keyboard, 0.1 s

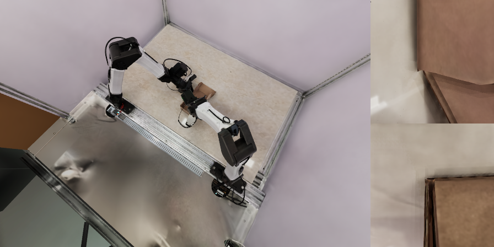R 86 776 318, 22 92 34, -80 -3 60, 8. L 52 808 457, 73 61 -31, 51 -79 -35, 0. Camera 819, 0 96 30, 100 0 0

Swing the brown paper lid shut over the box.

R> x4
